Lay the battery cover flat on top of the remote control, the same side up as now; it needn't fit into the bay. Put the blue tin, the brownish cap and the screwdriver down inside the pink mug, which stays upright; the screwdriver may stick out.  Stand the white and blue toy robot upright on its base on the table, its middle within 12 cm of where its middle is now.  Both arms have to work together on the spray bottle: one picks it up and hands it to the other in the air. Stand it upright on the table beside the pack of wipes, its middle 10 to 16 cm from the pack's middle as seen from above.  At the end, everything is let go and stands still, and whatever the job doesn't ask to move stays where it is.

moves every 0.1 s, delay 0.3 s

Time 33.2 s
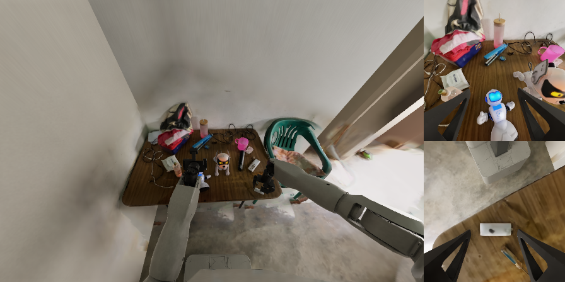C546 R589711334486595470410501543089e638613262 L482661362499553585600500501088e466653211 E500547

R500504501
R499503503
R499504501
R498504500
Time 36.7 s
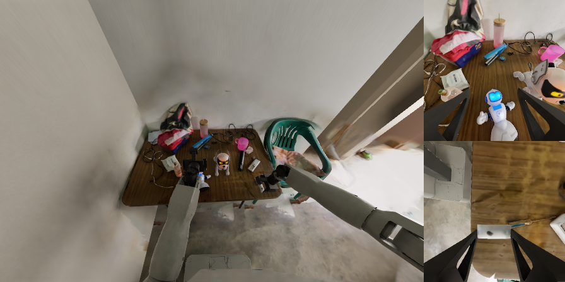C546 R591706337468595499496500600063e650611246 L482661362499553585600500501088e466653211 E500547

R502501496499519500500
R502500495500519500500
R502500496500519500500
R502501494499519501500
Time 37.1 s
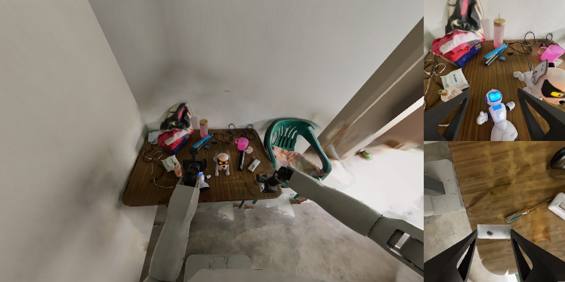C546 R591705337469595508523499597063e651613241 L482661362499553585600500501088e466653211 E500547

R502502494498519501500e494514481
R500502494499518500500e492515481
R496504493499517501500
R492504491498513502500
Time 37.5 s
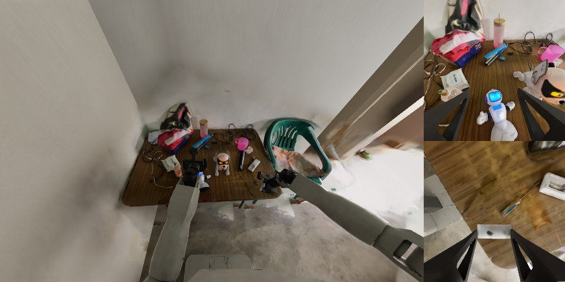C546 R595704337473595517549498587063e651616235 L482661362499553585600500501088e466653211 E500547

R495504493498511502500
R498501497499506501500
R498500498
hold
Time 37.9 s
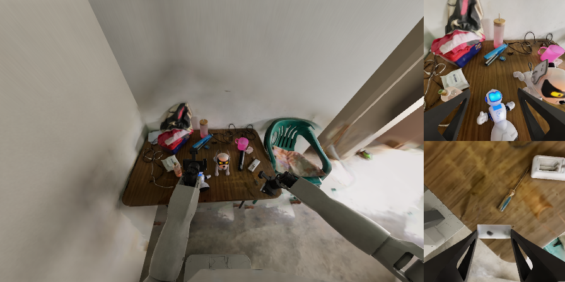C546 R594705335478595522567499575063e648620229 L482661362499553585600500501088e466653211 E500547

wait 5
B506501500
B511501500
B516501500
B519501500
B520501500
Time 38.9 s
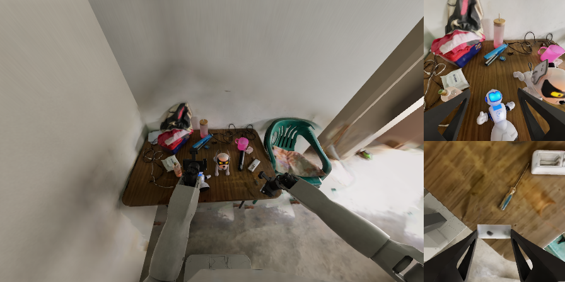C546 R594705335477595522567499574063e648621229 L482661363499553585600500501088e466653212 E500547

B520501500
B520501500
B520501500
B520501500
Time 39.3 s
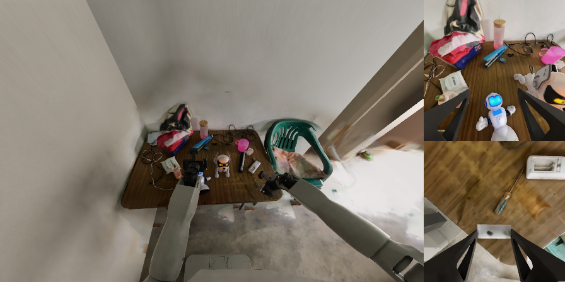C547 R588706336477595521567499574063e643622230 L476661364499553585600500502088e461654212 E500547

B520501500
B520501500
B520501500
B520501500
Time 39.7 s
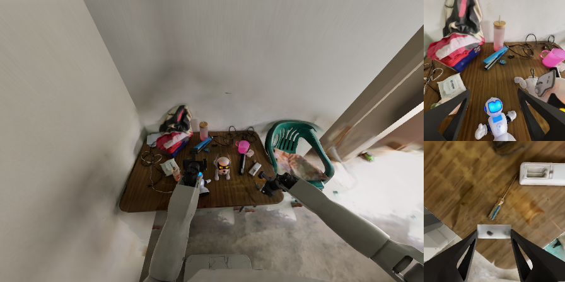C546 R588706339477595522568499574063e642622232 L476662367499553585600500501088e460654216 E500547

B520501500
B520501500
B520501500
B520501500
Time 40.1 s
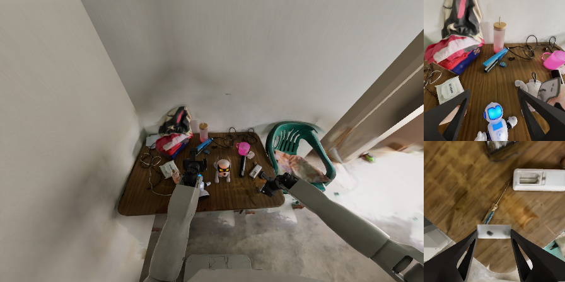C546 R591704337477595521567499574063e646620231 L479659364498553585600500502088e464652213 E500547

B520501500
B520501500
B520501500
B520501500
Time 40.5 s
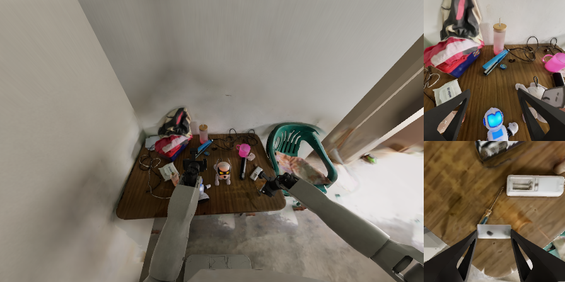C546 R591709342477595522567499574063e645625236 L479665370499553585600500501088e463657219 E500547

B520501500
B520501500
B520501500
B520501500
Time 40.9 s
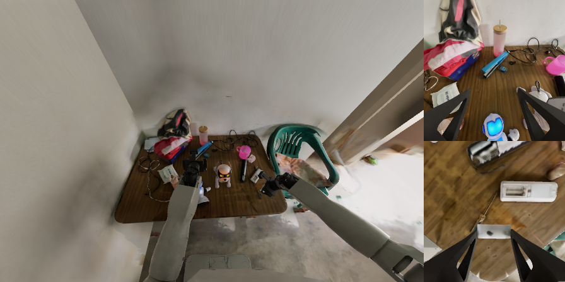C547 R587708334478595522568499573063e640623227 L475663363500553585600500500088e458655212 E500547

B520501500
B520501500
B520501500
B520501500
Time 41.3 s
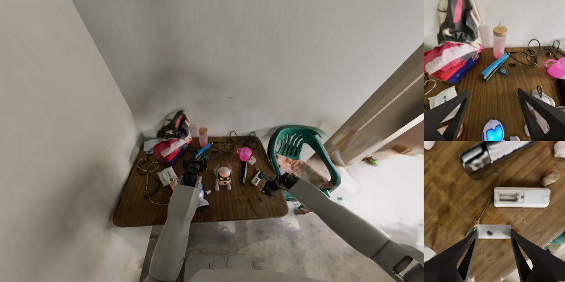C546 R589707332477595522568499574063e642623226 L477662361499553585600500501088e461654209 E500547

B520501500
B520501500
B520501500
B520501500
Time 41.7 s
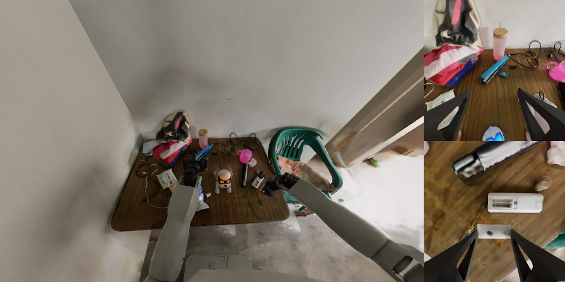C547 R590707337477595522567499574063e643622230 L477662365499553585600500501088e462654213 E500547

B520501500
B520501500
B520501500
B520501500
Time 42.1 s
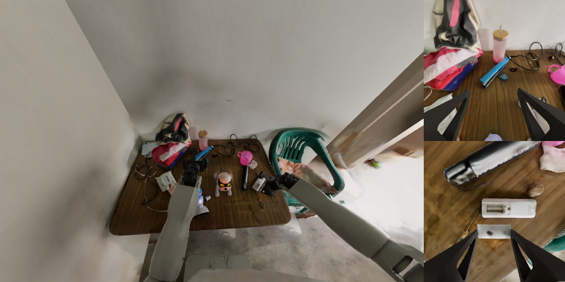C546 R590706341477595522568499574063e643622234 L478661369499553585600500501088e462654218 E500547

B520501500
B520501500
B520501500
B520501500
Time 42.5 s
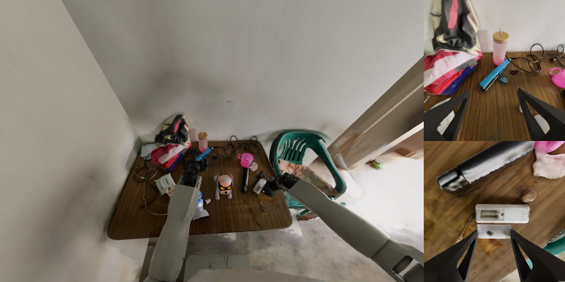C547 R588707335477595522568499574063e641623228 L476663363499553585600500501088e459655212 E500547

B520501500
B520501500
B520501500
B520501500
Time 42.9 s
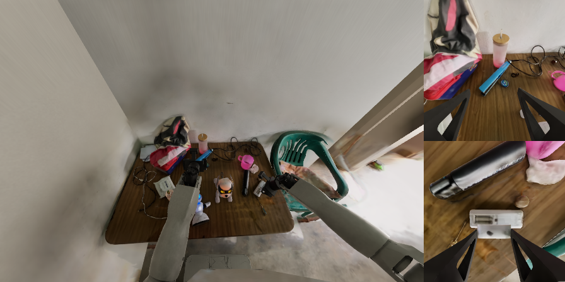C547 R588709334478595522568499573063e640625226 L476665362500553585600500500088e459657211 E500547

B515501500
B511501500
B506501500
hold
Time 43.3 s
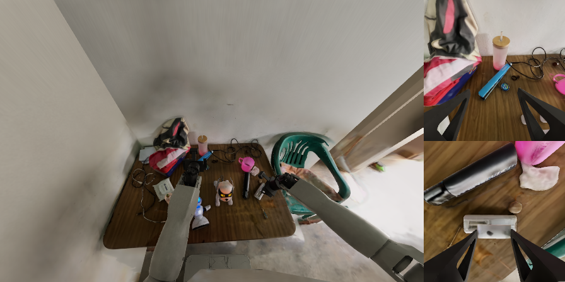C546 R588706338477595521566499575063e644622231 L476661364498553584600500503088e462654212 E500547

hold
hold
R501504501
R502506501
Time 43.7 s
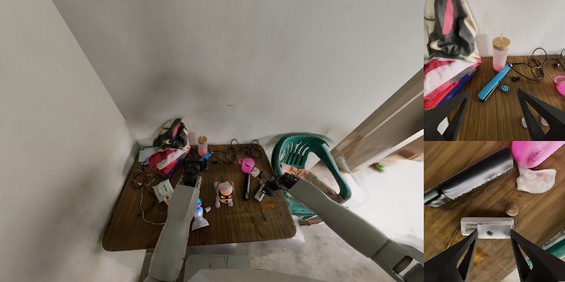C547 R589704332477595522568499574063e642620225 L477660360499553585600500501088e460652209 E500547

R500505501
R501505501
R501506502
R501505501
R500506501500501500500
R501507501
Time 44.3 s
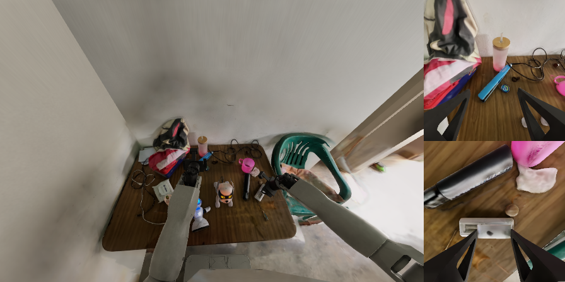C547 R589706333477595522568500573063e641621226 L477660360499553585600500501088e460652209 E500547

R500506501e503497504
R500504500e504495504
R501502501
R504502503
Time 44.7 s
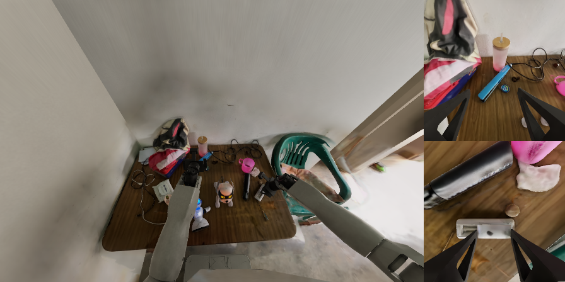C547 R589708333478595522569499573063e641621226 L477660360499553585600500501088e460652209 E500547

R503504502
R502505501
R502505501
R500500500
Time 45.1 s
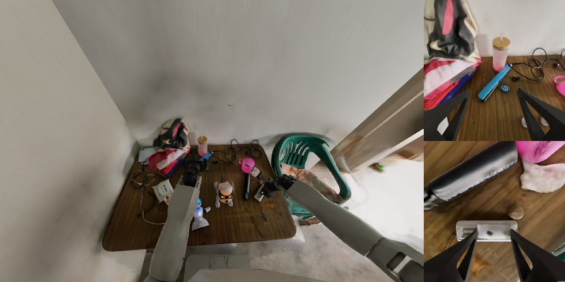C547 R588709333476595521568501573063e641621227 L477660360499553585600500501088e460652209 E500547

R500500500500500500500
hold
hold
R500501499500500500514 L500500500500500500477
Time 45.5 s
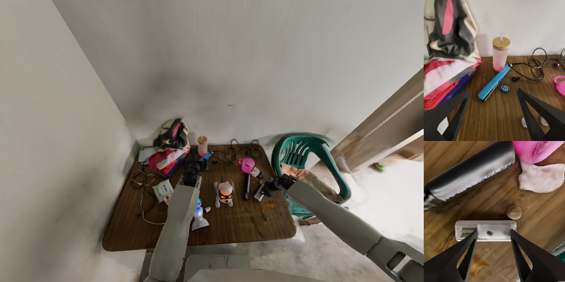C547 R588709333476595522569500573063e641621227 L477660360499553585600500501088e460652209 E500547

R500501499500500500515 L500500500500500500477
R501501500500500500511 L500500500500500500487
hold
hold
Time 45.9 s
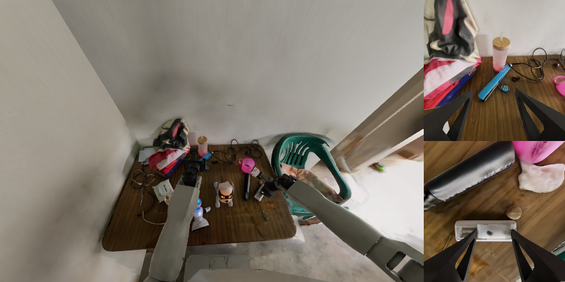C547 R588709333476595522569500573074e641621227 L477660360499553585600500501064e460652209 E500547

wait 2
R500488500 L504511503496499500500
R499474500 L508523505492498500500
R495465504502498502500 L514531508489497499500
R495463510504496504500 L518531510488497498500
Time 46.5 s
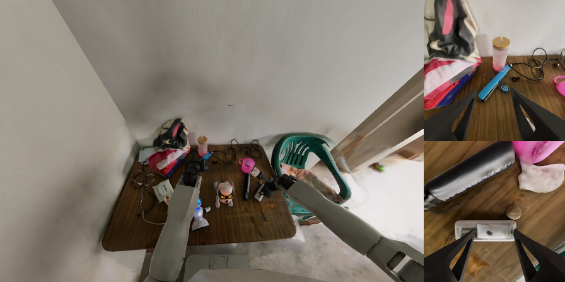C547 R588709333476595522568500573076e642620227 L476661361498554584600501501065e462652210 E500547

R493465512504495505500 L518530511488497497500e515497525
R488467516506494507500 L517531511488496498500e511496527
R485467519507493508500 L513531512488496499500
R484468520507493509500e506490511 L513532512487496499500
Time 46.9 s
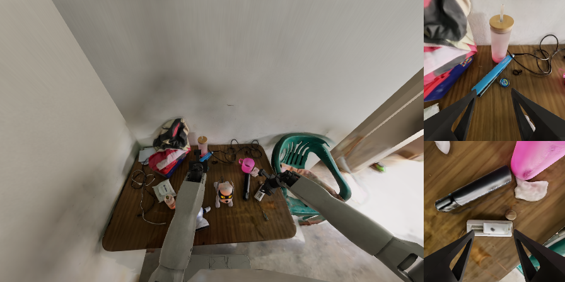C547 R585697335471593523565502576076e644617228 L482675363496568573600499506065e468651217 E500547

R484470519507493508500e505491512 L519529511488497498500e514493528
R488472518507494507500 L520524510490498498500e506494527
R490478514505495506500 L513520509492499499500
R491483510504496505500 L501517507493497500500
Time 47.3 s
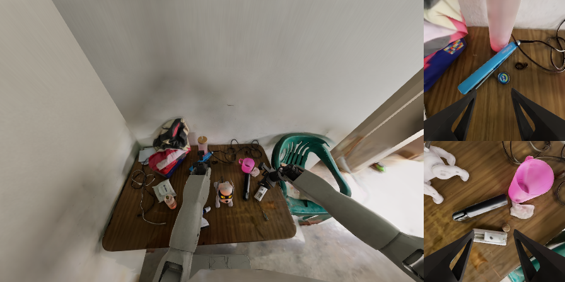C547 R578684342457586528557502582076e646614230 L487688366492580560599500513065e474650226 E500547

R493487509503497503500 L504513505494498499500
R494489507502497503500 L510510504496499499500e492498514
R495489507502497503500 L510507504497500499500e486499513
R496491506502498502500 L501506505498500500500
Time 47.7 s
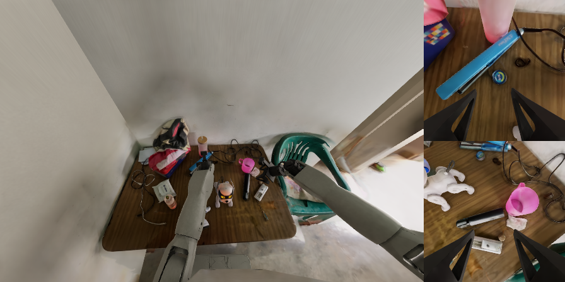C547 R575677346450581529551501586076e647613233 L490696369492586550599500515065e475648234 E500547

R497493505502499502500 L491506505498498501500
R496493505502499502500 L500506503497499501500e492498510
R496493505502499502500 L505507502497499500500e491498511
R496493505502498502500 L504504505
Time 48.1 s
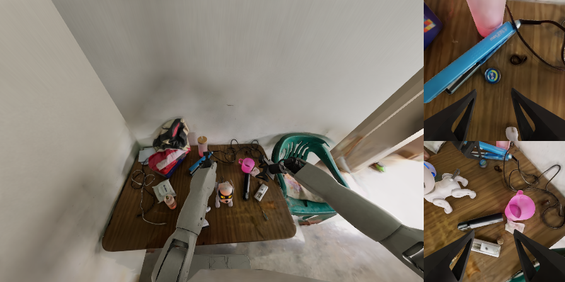C547 R573675347447579530549500587076e647612234 L491699370492588548599500516065e474647238 E500547

R497495504 L495501505
R499497503 L496500502
R500499502
R499499501
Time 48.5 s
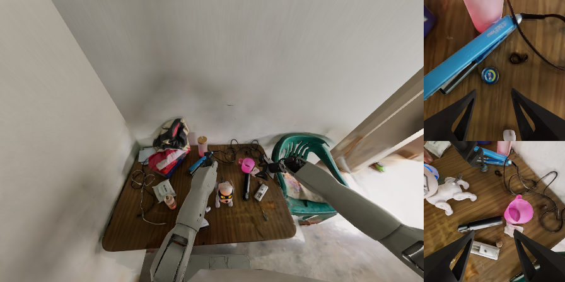C547 R572673349445578530547500588076e647612235 L494701370493589545599500516065e472646240 E500547

hold
L498502502500502500500
L497505503501503500500
L495505503502503501500
L495505503502504501500e476501504
L497506502502505501500e472500506
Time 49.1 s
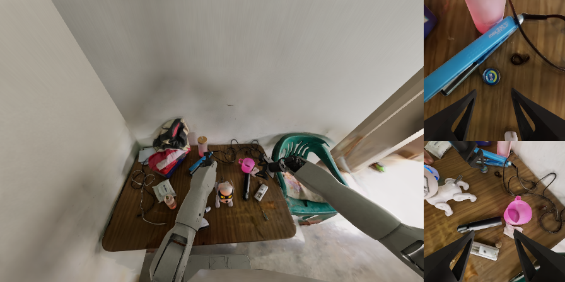C547 R572673349444577530547499588076e647612235 L493702371494589546599500514065e470646241 E500547

L492505504501503501500
L487505505502502501500
L494505505502504500500
L499505502502504500500
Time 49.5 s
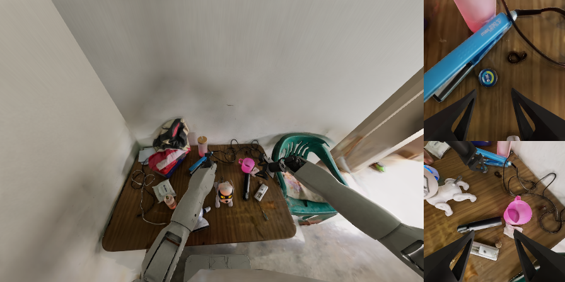C547 R572672349444577530547499588076e646612235 L492704371495588548600501509065e463646242 E500547

L496505502502503501500e479497506
L496505503502503501500e476496508
L493505504501503501500
L489504507501501501500
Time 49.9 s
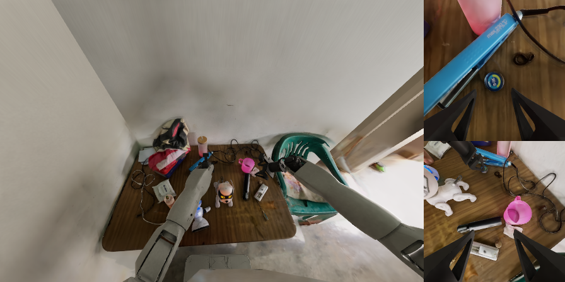C547 R572672349444577531547499588076e646612235 L492706372498586551600500505065e457646243 E500547

L496504507501502500500
L500504505
L501504504e490496508
L501504505e490495510
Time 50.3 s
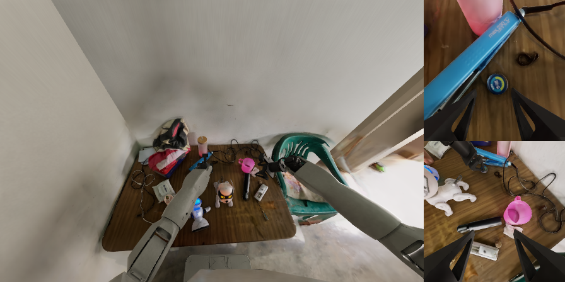C547 R572672349444577531547499588076e646612235 L489708374499586552600501501065e451645245 E500547

L498503506
L494502508
L498504506
L501504504
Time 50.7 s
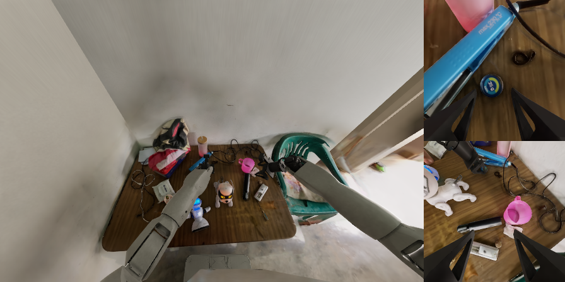C547 R572672349444577531547499588076e646612235 L491710375500586552600500500065e449643248 E500547

L501503503e494497506
L503503501e493497506
L501503502
L496503503
